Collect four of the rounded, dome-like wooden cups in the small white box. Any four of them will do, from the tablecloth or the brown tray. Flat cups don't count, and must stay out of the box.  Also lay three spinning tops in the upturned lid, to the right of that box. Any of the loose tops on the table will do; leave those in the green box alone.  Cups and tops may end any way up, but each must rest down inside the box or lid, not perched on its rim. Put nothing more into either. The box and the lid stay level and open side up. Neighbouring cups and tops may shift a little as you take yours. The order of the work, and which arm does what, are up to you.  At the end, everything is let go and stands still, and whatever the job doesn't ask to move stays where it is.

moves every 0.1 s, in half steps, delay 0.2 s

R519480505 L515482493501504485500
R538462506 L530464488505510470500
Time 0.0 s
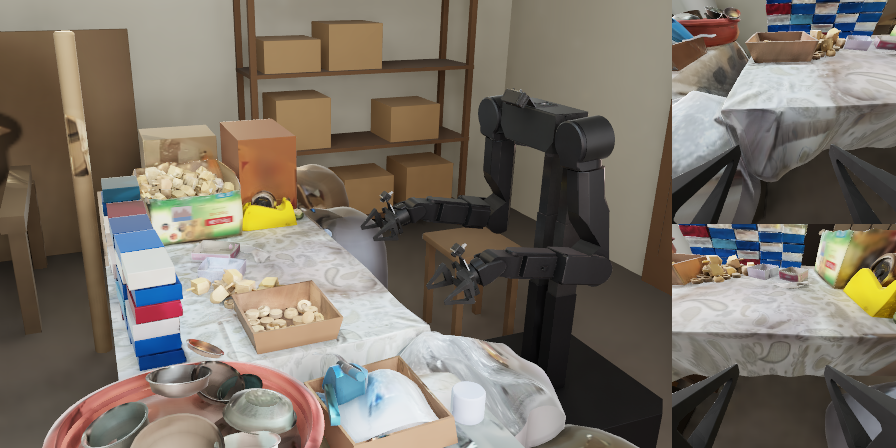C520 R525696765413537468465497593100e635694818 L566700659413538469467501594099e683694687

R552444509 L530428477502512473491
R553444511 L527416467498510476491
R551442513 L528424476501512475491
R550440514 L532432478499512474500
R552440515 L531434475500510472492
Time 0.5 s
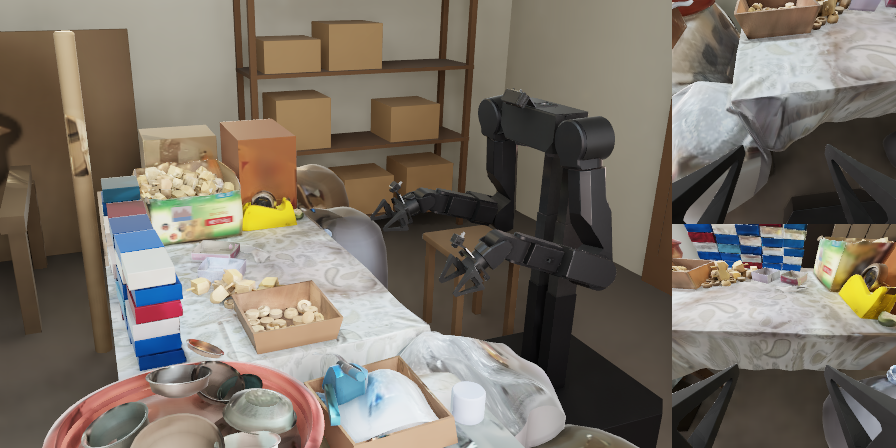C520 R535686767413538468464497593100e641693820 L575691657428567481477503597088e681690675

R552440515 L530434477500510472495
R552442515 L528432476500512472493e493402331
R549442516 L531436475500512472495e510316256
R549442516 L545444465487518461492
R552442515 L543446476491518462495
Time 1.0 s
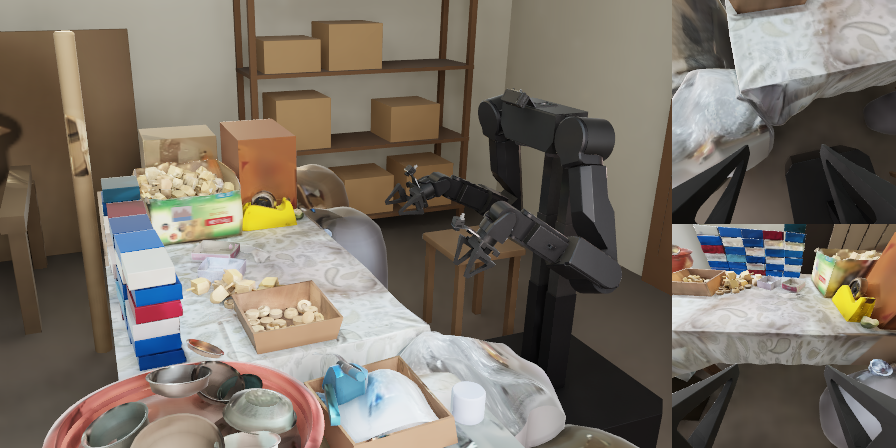C520 R547674771413538468464497593100e648692823 L583677653448585492487501599076e676673649

R552442515 L533448493500516466493e475316401
R552442515 L537452486501514464495e482322427
R552442515 L539446470496512466492
R552442515 L538450472498510465495
R533462510 L527466478500506472493
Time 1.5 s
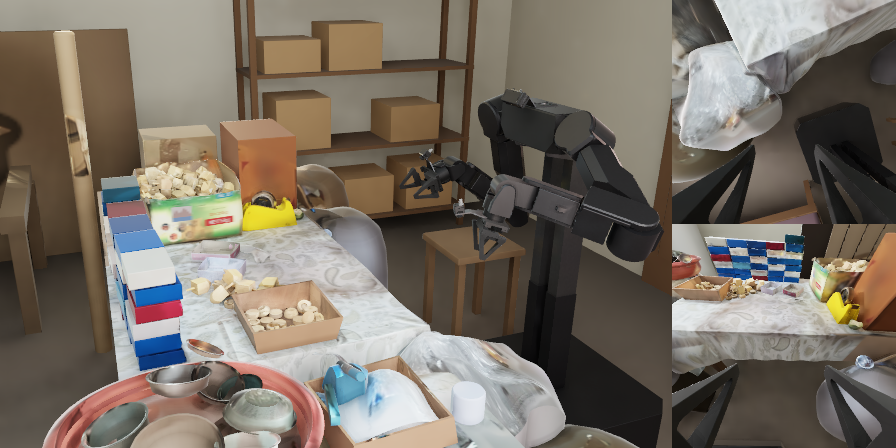C520 R559661773413538468464497593100e652691824 L593663649477597498502503600064e673627616

R513482505 L515476471497500484495
R503500503 L516494485503500486500
R503502503 L514496486500500487500
R503502503 L509490486499498491500
R503502503 L509490486501500492500
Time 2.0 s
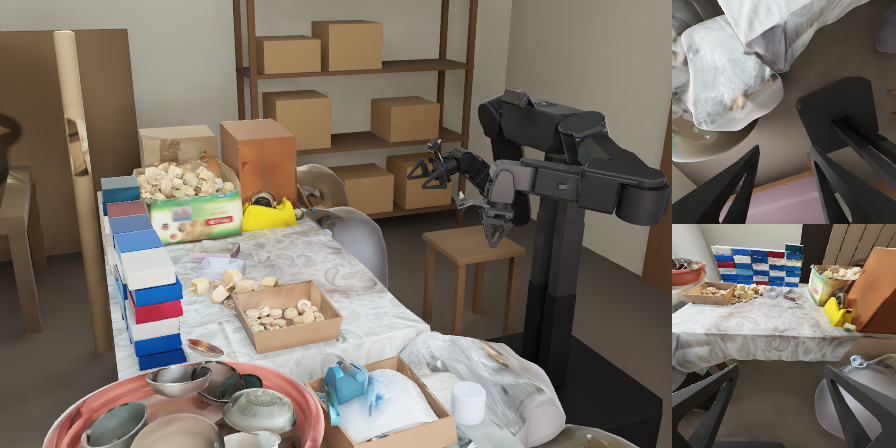C520 R563656774413537467464497593100e653690824 L598657647493600499508501600056e672605613

L512492490502500490500
L507494486501496492500
L503498491
L503504493
L502504494
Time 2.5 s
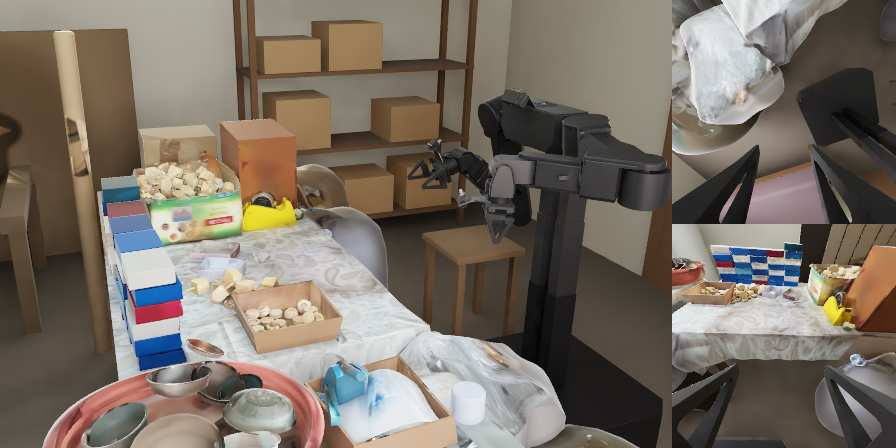C520 R563656775413537468464497593100e654690824 L599655645498600499509501600056e671599613

L502502494
L502502494
L502502494
L501502498
hold
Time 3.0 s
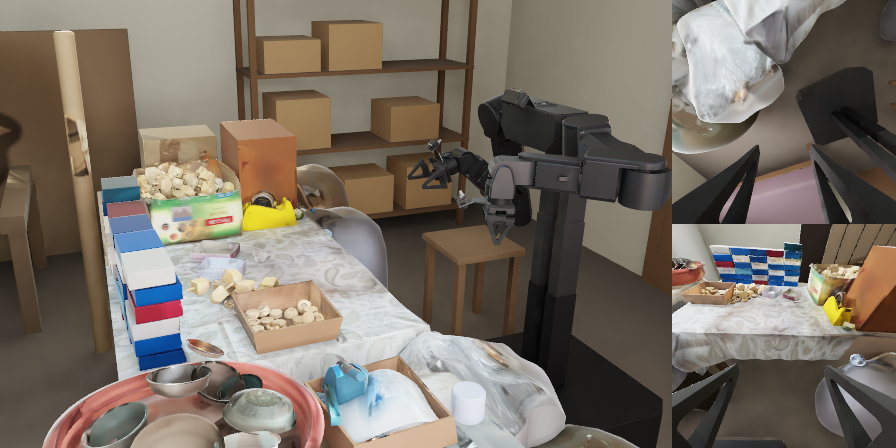C520 R563656775413537468464497593100e654690824 L600655645499600499508501600056e671599613

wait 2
B505499498
B510498497
B515498496
B518497495
B520497495
B520496495
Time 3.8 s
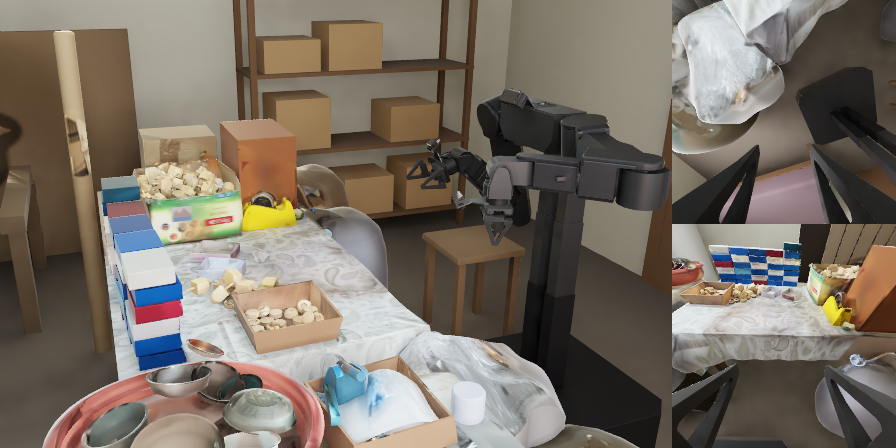C520 R561656775413537468465497594100e652690824 L597655644499600500509500600056e668599612

B520496495
B520496495
B520496495
B520496495
B520496495
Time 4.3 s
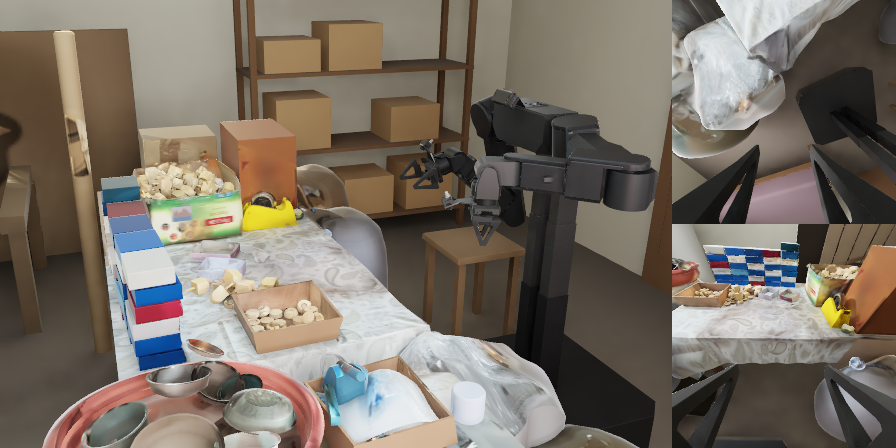C520 R556656775412537469466497594100e647690823 L590655644499600500510500599056e660599611

B520496495
B520496496
B521496495
B521496495
B521496495
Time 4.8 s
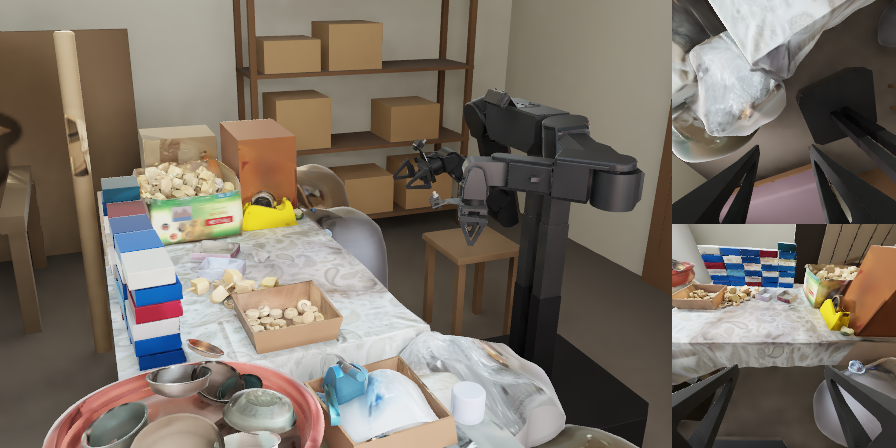C520 R550656775412537471467497594100e642690822 L582655644499600500511500599056e653599610

B520496495
B520496495
B520496495
B520496496
B520497496
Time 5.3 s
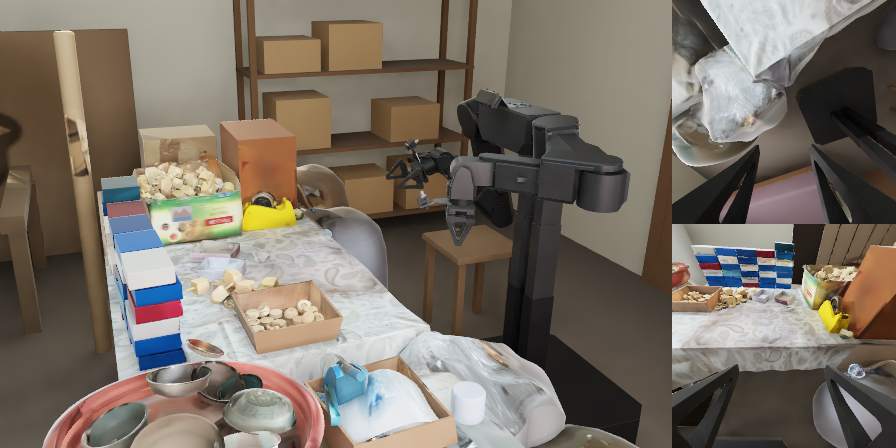C520 R544656776412537472468497595100e637690821 L575655644499600500513500599056e645599609

B520497495
B520497495
B520496495
B520496495
B521496495
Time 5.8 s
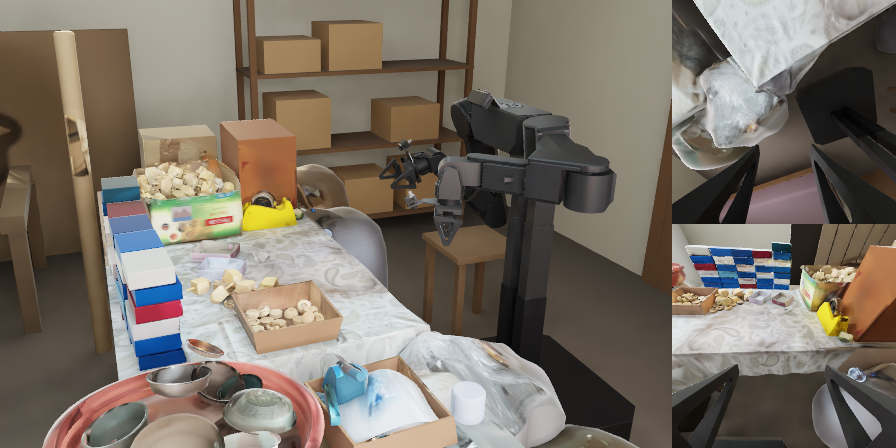C520 R538656776411537473470497595100e632690820 L567655644499600500514500599056e637599608

B521496495
B521496495
B520496495
B520496495
B520496495
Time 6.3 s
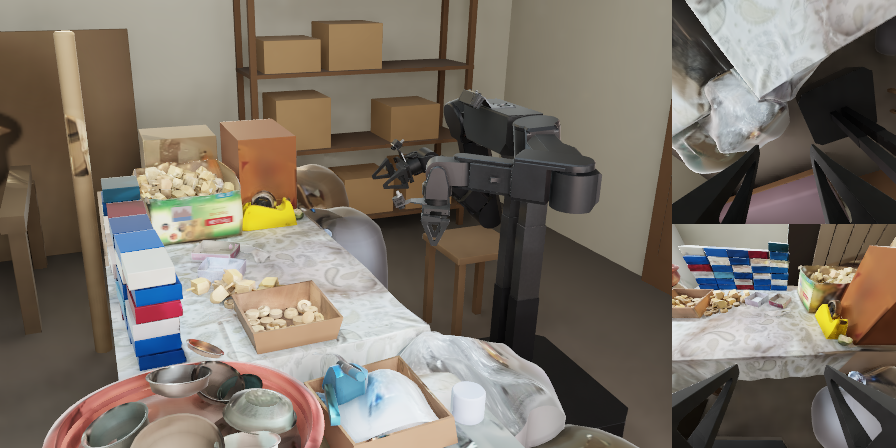C520 R532656776411537474471497596100e626690819 L560655644499600500515500599056e629599607

B520496495
B520496496
B520496496
B520496495
B520496495
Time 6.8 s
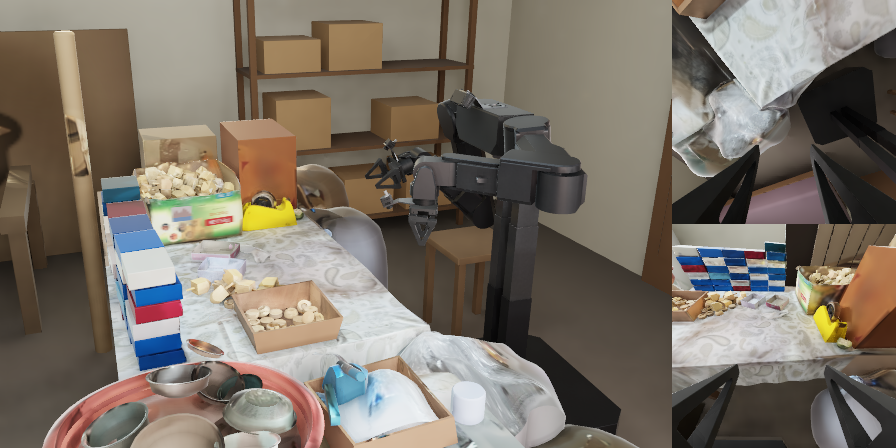C520 R527656777411537475472497596100e621690819 L553655644499600500516500599056e621599607

B521496495
B521496495
B521496495
B520496495
B520496495
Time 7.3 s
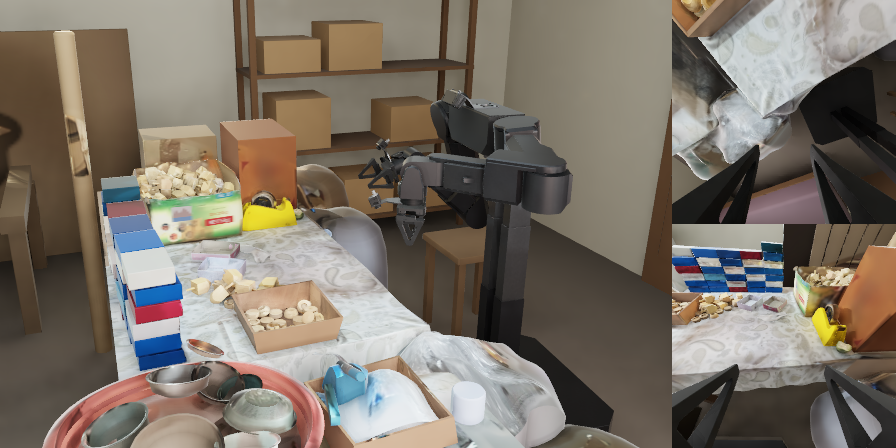C520 R521656777410537476473497596100e616690818 L545655644499600500517500598056e613599606

B520497495
B520497496
B520497495
B520496495
B520496495
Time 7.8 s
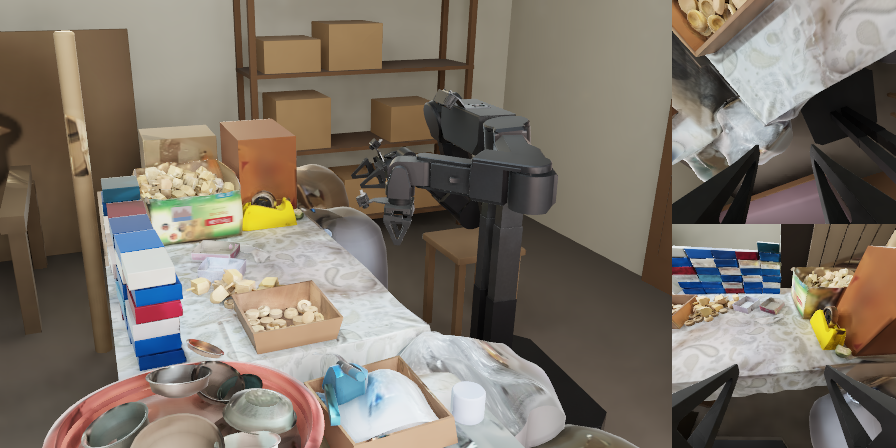C520 R515656778410537477474497597100e610690818 L538655645499600500519500598056e605599606

B520496495
B521496495
B521496495
B521496496
B521496496
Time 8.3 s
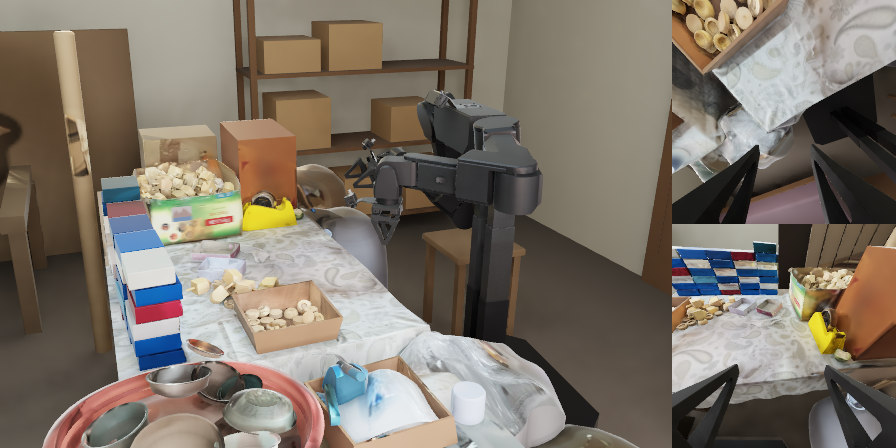C520 R509656779410537478476497597100e605690817 L530655645499600500520500598056e598599605

B520496496
B520496495
B520496495
B520496495
B520496495
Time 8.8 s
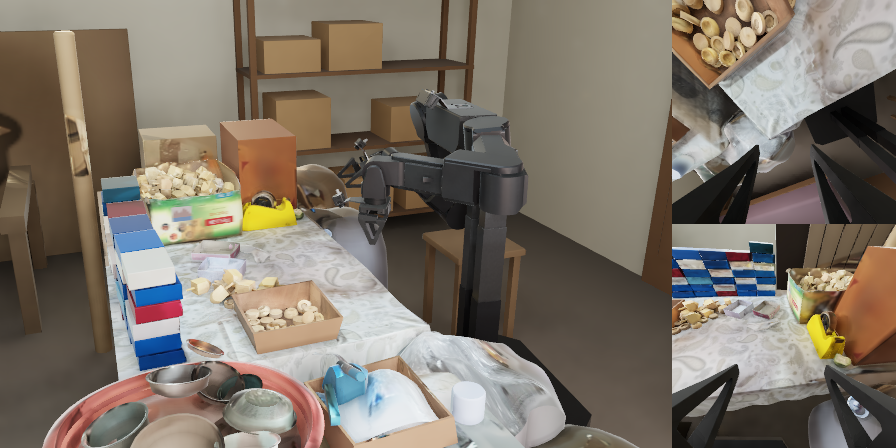C520 R503656780409537479477497597100e600690817 L523655646499600500521500598056e590599605

B520496495
B520497495
B521497495
B521497495
B521496495
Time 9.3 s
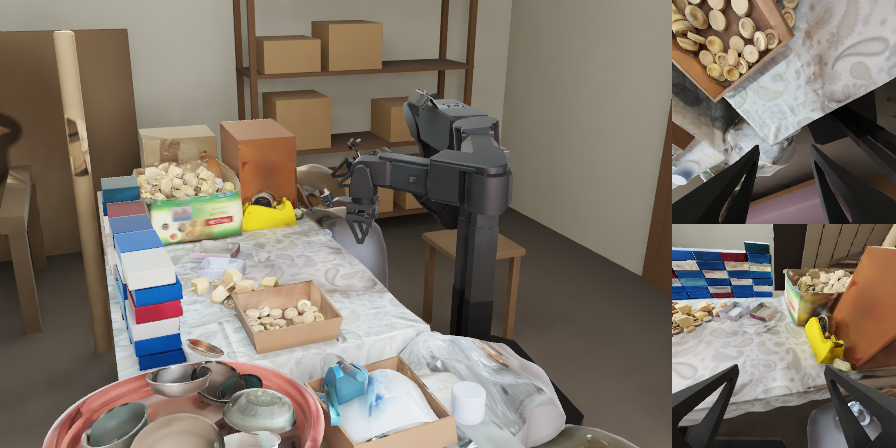C520 R498656781409537480478497597100e594690817 L515655647499600500522500597056e582599605

B521496495
B520496495
B520496496
B520496495
B520496495
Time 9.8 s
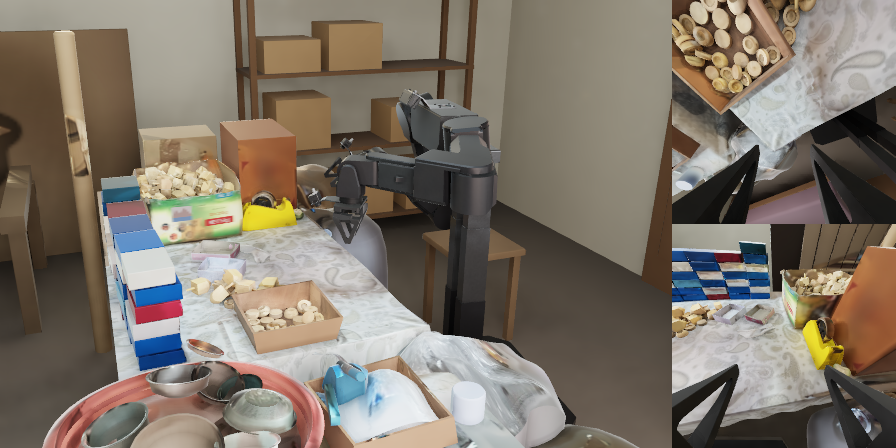C520 R492656781409537482479497598100e589690816 L508655647499600500524500597056e574599605

B520496495
B521496495
B521496495
B521496495
B521496495
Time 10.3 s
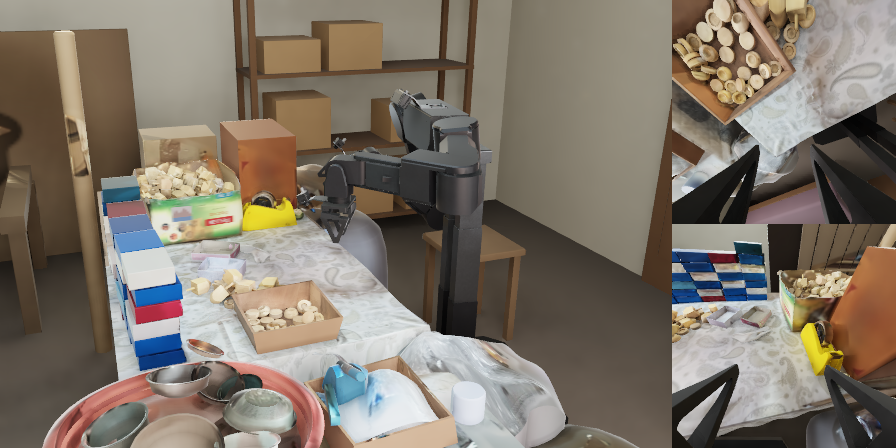C520 R486656783409537483480497598100e584690816 L501655648499600500525500597056e566599605

B520497496
B520497496
B520497495
B520496495
B520496495
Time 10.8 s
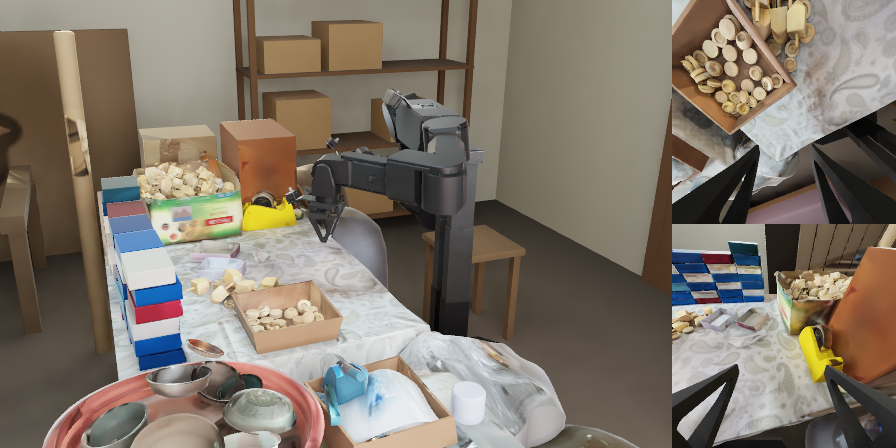C520 R480656783409537484481497598100e578690816 L493655649499600500526500597056e558599605

B520496495
B521496495
B521496495
B521496495
B521496495
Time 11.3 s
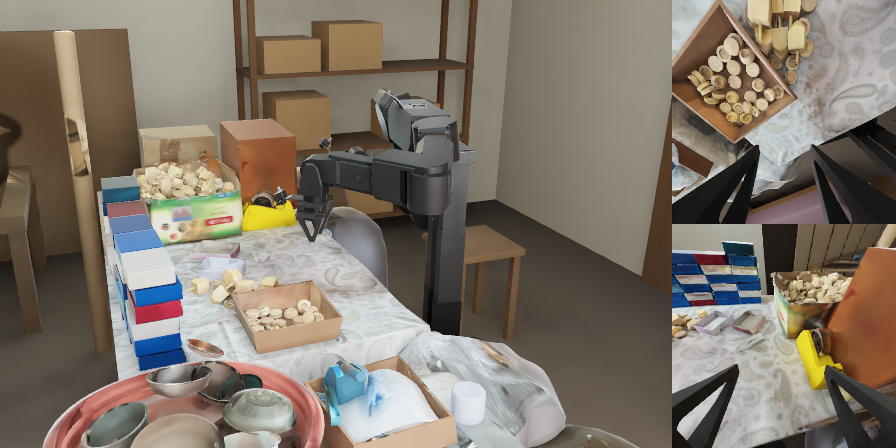C520 R475656785408537485483497598100e573690816 L486655650499600500527500596056e550599605

B520496496
B520496496
B520497495
B520497495
B520497495
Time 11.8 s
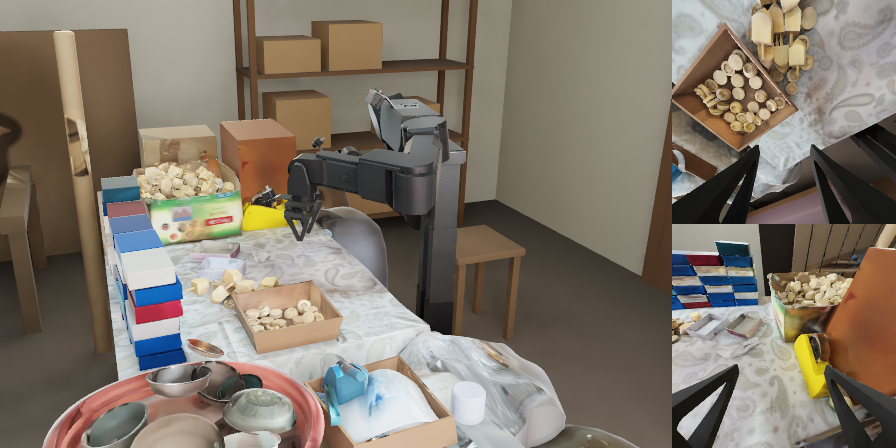C520 R469656786408537486484497599100e568690816 L479655651499600500528500596056e542599606

B521496495
B521496495
B521496495
B521496495
B520496495
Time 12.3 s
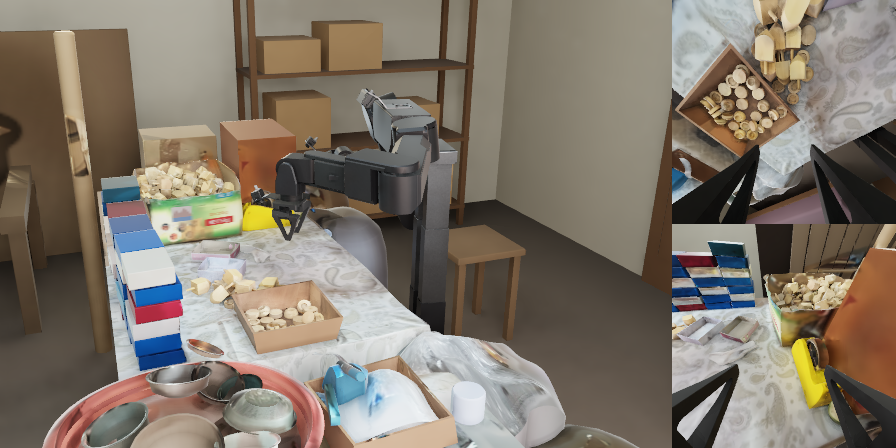C520 R463656787408537487485497599100e563690816 L471655652499600500529500596056e534599606

B520496495
B520496495
B520496495
B521497496
B521497495
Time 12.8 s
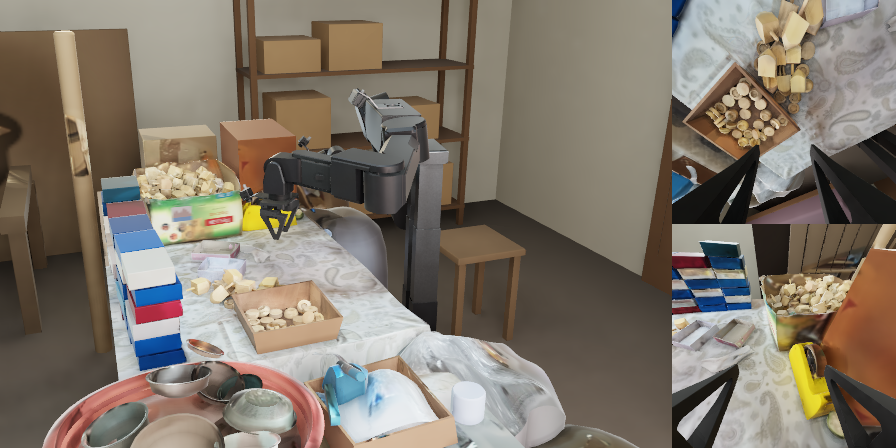C520 R458656789408537488486497599100e557690816 L464655654499600500531500595056e526599607

B521497495
B521496495
B520496495
B520496496
B520496496
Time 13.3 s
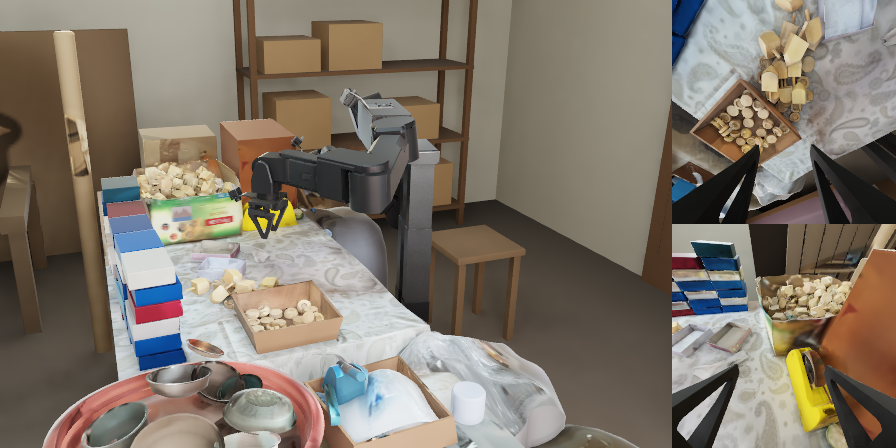C520 R452656790408537490488497599100e552690817 L456655655499600500532500595056e518599607

B520496495
B521496495
B521496495
B521497495
B516497497
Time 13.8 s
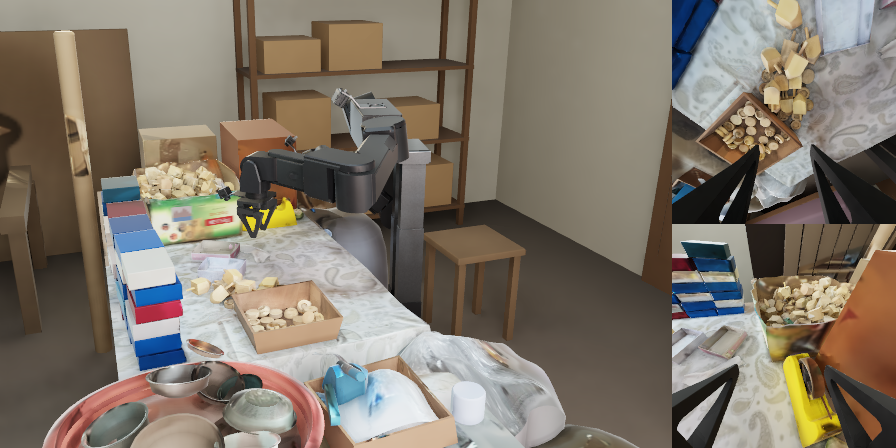C520 R446656792408537491489497599100e547690817 L449655657499600500533500594056e511599608

B511498498
B506498499
hold
hold
hold
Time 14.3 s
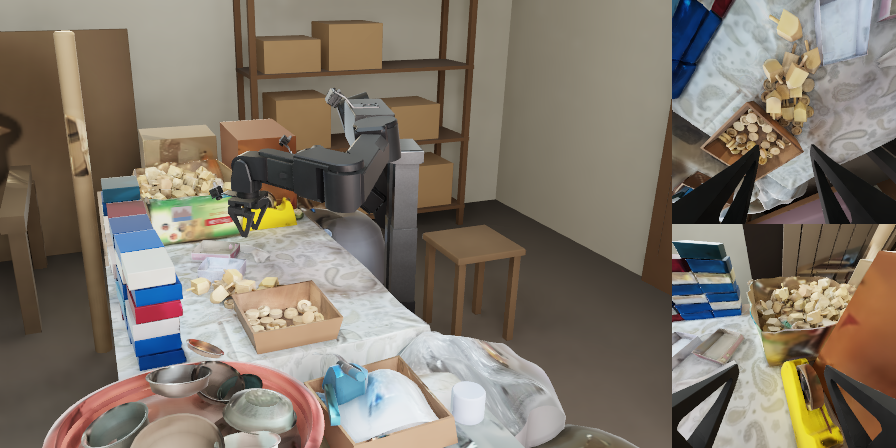C520 R443656793408537491489497599100e543690817 L445655658499600500533500594056e507599608

L520516500504498502500
L538534504507496507500
L564548504510494503494
L571550509510496501494
L569550511510496503484
L569550511510496503487
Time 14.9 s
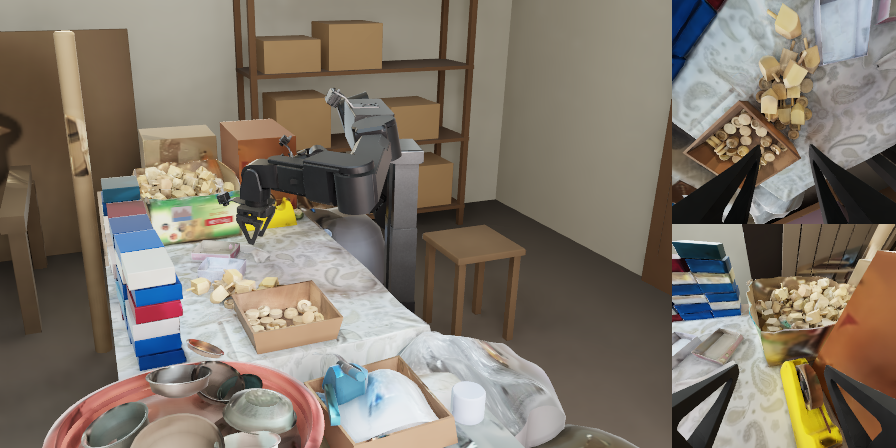C520 R443656793408537491490497599100e543690817 L451662658493600506529496596050e514599607

L571550511510496503493
L569550511512494503500
L549532509508498499500
L535534509506498499500
L523538514506498503500
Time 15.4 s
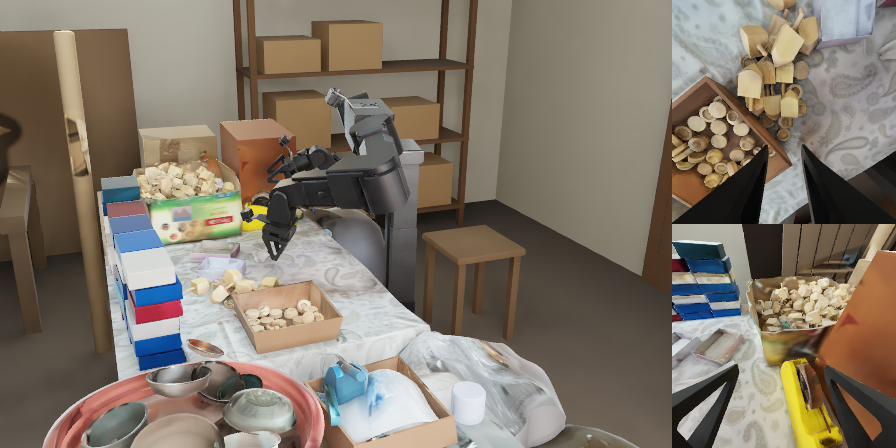C520 R443656793408537491490497599100e543690817 L465674658488598513523490597036e525598606

L537544516506498497500
L523524512
L513518507502500500500
L505520509504500502500
L509524509504500498500
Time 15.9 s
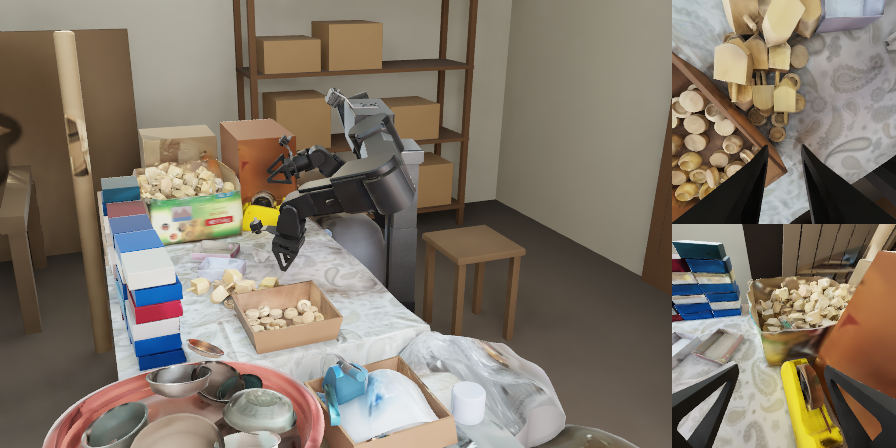C520 R443656793408537491489497599100e543690817 L467680660484597518522486597036e526599606

L506522505502498500500
L502520502
L502522504502500498500
L499520506504500500500
L500520502
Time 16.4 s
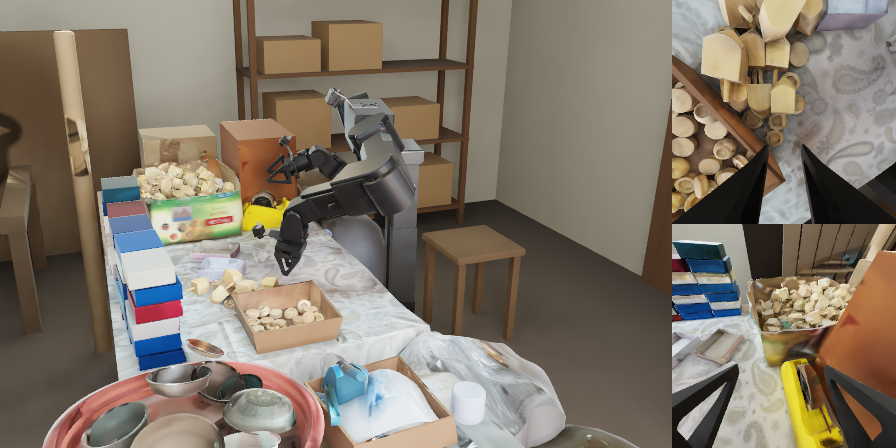C520 R443656793408537491489497599100e543690817 L468684661482597519520484597036e525600606

L504514502
L502510502
L502506502
L502506500
L502506502
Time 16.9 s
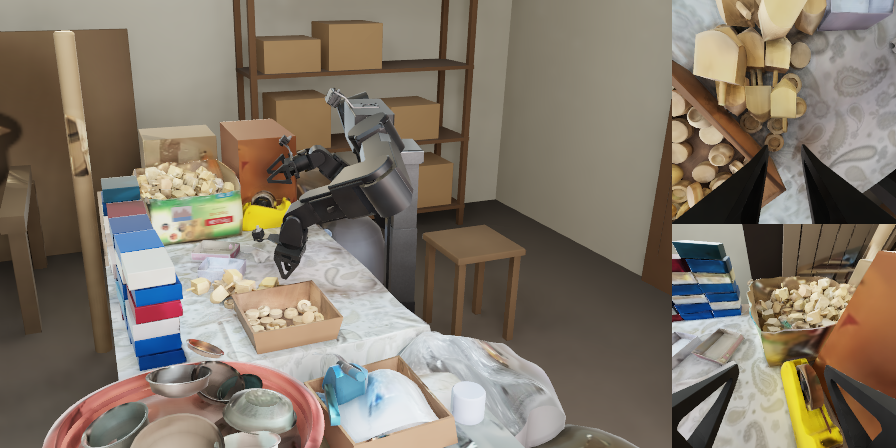C520 R443656793408537491489497599100e543690817 L467686661482596520520484597036e523600606

L502506502
L502504502
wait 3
L496510502502500500495
L489518505502500500495
L487530507502502498490
L485534511502504498491
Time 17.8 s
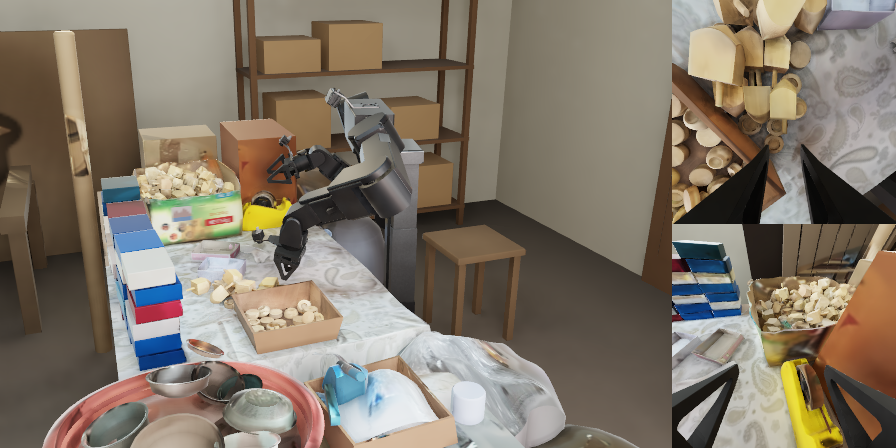C520 R443656793408537491489497599100e543690817 L467688662482596521520483596032e522602606

L489536505500502498494
L489532505
L494526503
L494522503
L498512502
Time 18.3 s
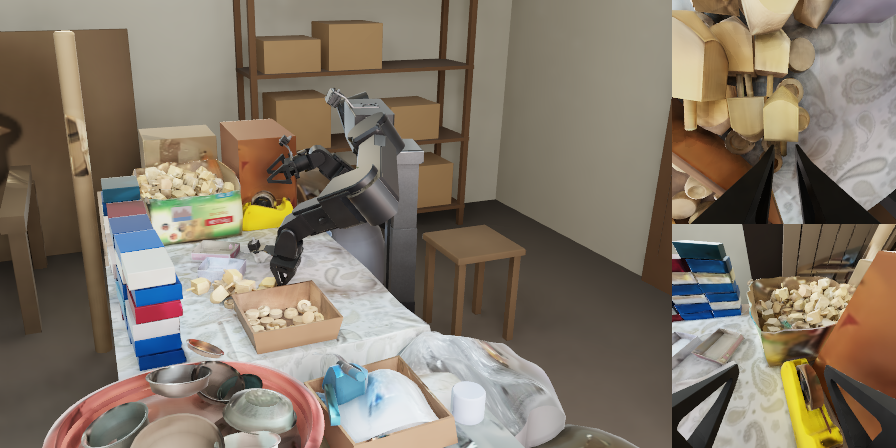C520 R443656793408537491489497599100e543690817 L464696664483596523521481596023e516606607

L498504500
L498500496
L496500496
L498500496500500502495
L498500498500500502495
L500500496500500500490
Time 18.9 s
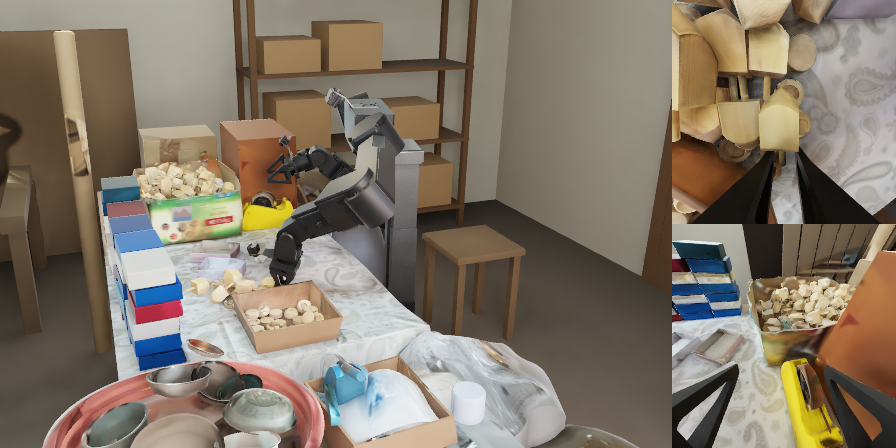C520 R443656793408537491489497599100e543690817 L464697665483596523522481596020e514608607

L498500498500500500491
L498500498500500500493
L498498500500500500495
L498498500500500500495
L500500500500500500495
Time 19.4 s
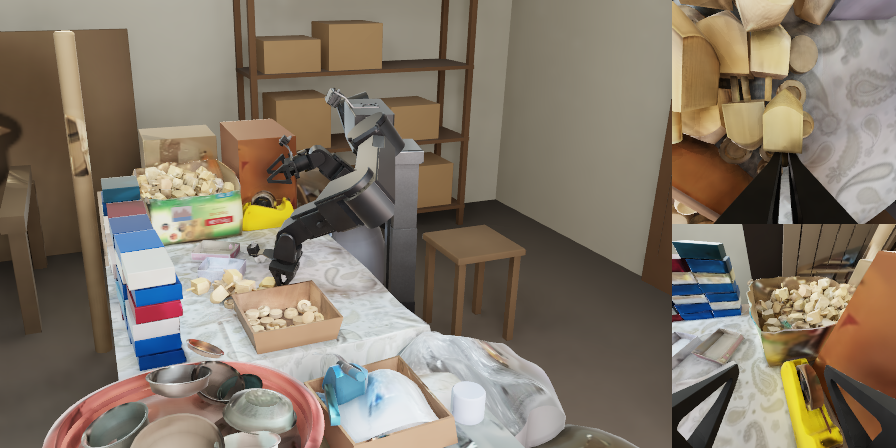C520 R443656793408537491489497599100e543690817 L464698665483596523522481596006e514607607

L500500500500500500495
L500500500500500500505
L500478502
L500454502
L493430505
L493416511
L485424529497502506500
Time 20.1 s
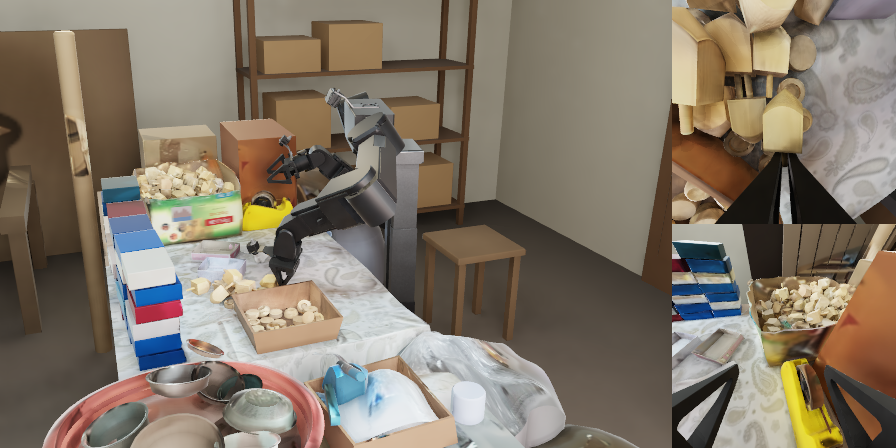C520 R443656793408537491489497599100e543690817 L464692664485596522521482596006e515606607

L478430542495502508500
L467450565497504508500
L458466580497506508500
L457484584495508506500
L458488580495508508500
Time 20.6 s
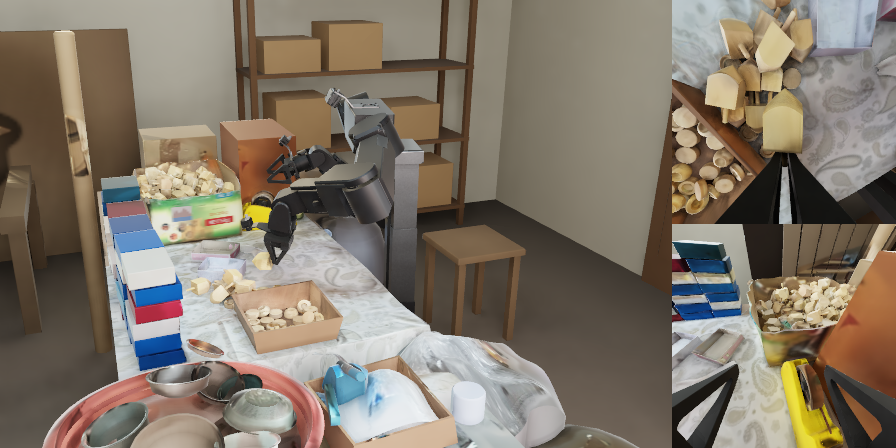C520 R443656793408537491489497599100e543690817 L458680670483597514517489598006e510606608

L462492579495506506500
L462492577496506504500
L462494577496506504500e402536553
L459496568493504505500e406528557
L461502568496502502500
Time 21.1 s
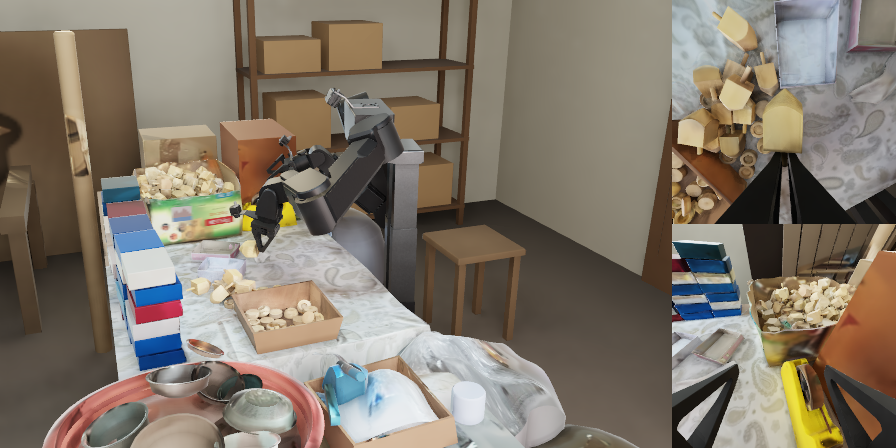C520 R443656793408537491489497599100e543690817 L447678686478597508518496598006e484615618

L455500564494502503500
L452496562491500505500
L454498560490500503500
L452498562491502505500
L450498559491500505500
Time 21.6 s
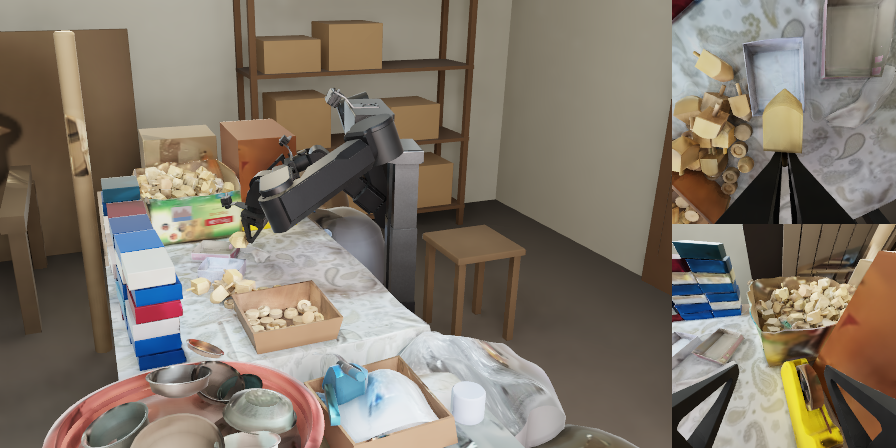C520 R443656793408537491489497599100e543690817 L438678702477597502518502598006e463618634

L454500560492498503500
L452498562489498505500
L452496560489498505500
L450496559491498505500
L448496557491498505500
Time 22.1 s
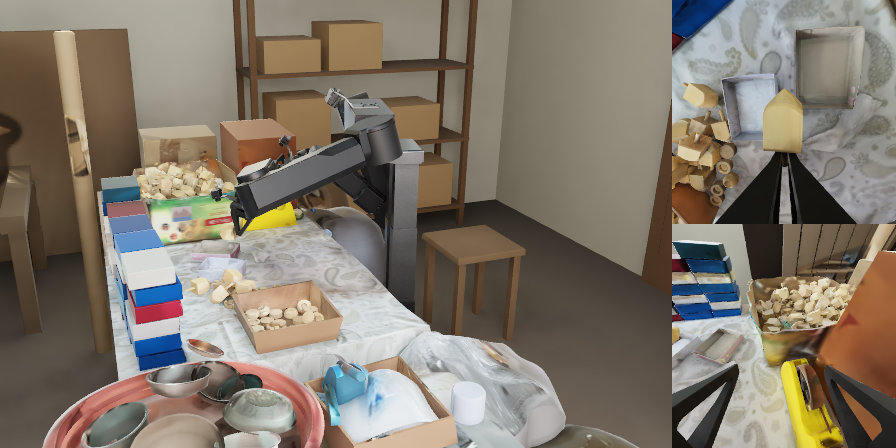C520 R443656793408537491489497599100e543690817 L427678717474597495517510598006e449616654

L450498557489498505500
L450498557491498505500
L452498560494498503500
L471500531
L475508526
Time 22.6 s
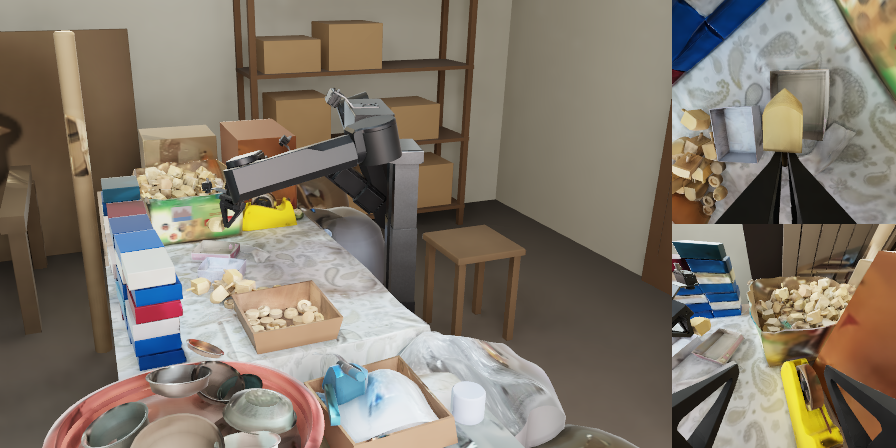C520 R443656793408537491489497599100e543690817 L416678732471595489516516597006e441613671

L477518528e492500535
L475522528e492504537
L486510523
L491514509
L498524502
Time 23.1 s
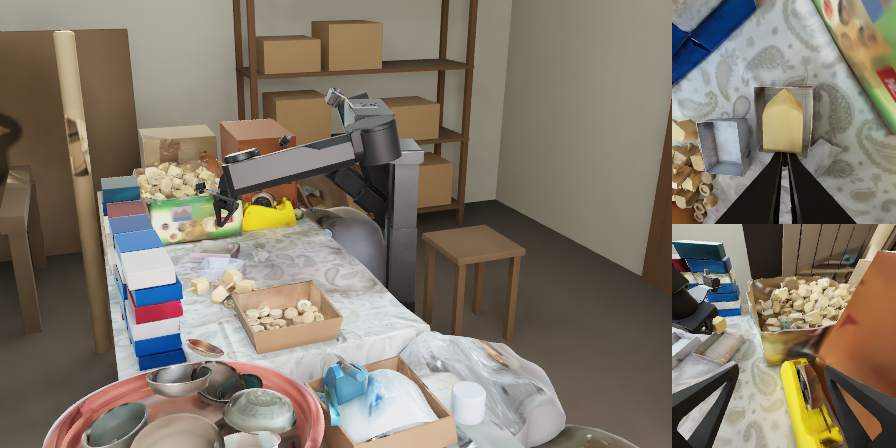C520 R443656793408537491490497599100e543690817 L411680739471595488515517597006e438614679

L500528502
L500524502
L498518502
L500518504
L502518504
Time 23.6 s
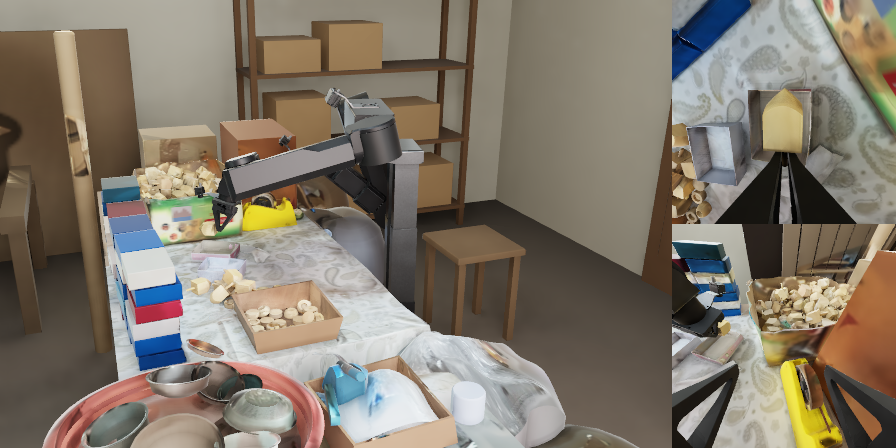C520 R443656793408537491490497599100e543690817 L410685738471595488514517597006e439617681

L501518506
L501512506
L502508504
L502504504
L502504504
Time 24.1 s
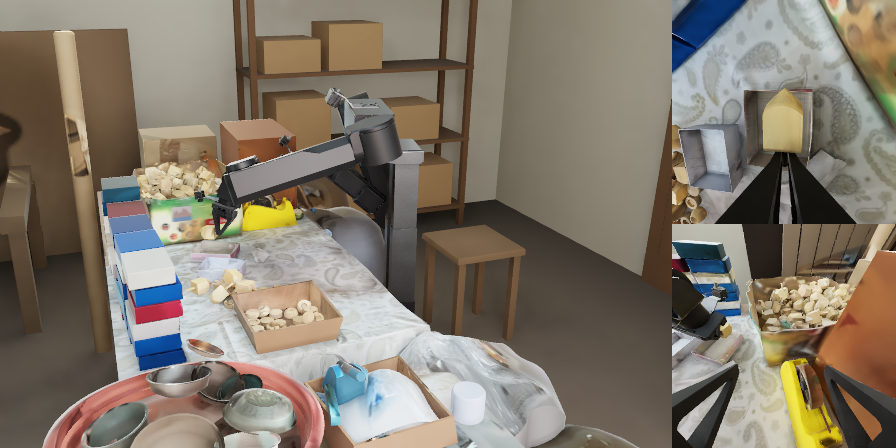C520 R443656793408537491490497599100e543690817 L410688739472595488514517597006e439619681

L502504504
L502504504
L502502502
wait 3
L502512502
L504522504502500498500
L508538505
L506540505504498496500
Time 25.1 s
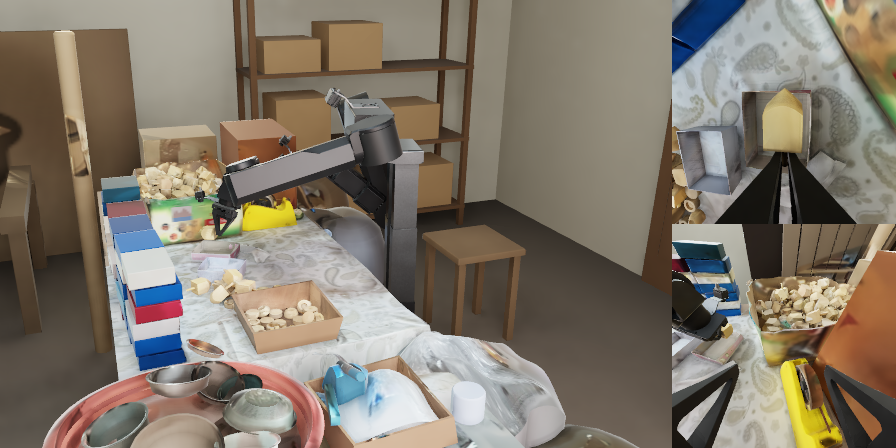C520 R443656793408537491490497599100e543690817 L410690739471595488515517597006e439621681

L502538504
L500534504
L498524502
L500518502
L498508502
